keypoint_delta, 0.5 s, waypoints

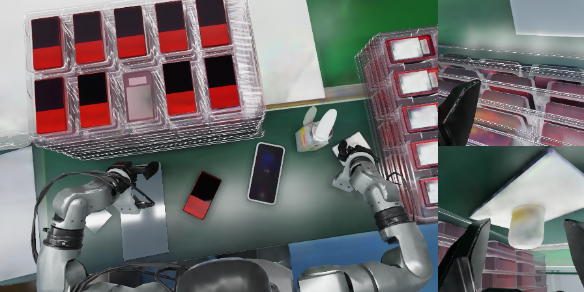R 356 846 145, 22 82 53, -93 0 38, 55. L -190 785 91, 26 86 44, -96 29 1, 80. Camera 864, 0 99 17, 100 0 0

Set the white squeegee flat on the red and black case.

R500500500449500522551500479 L500500500496502500504499500
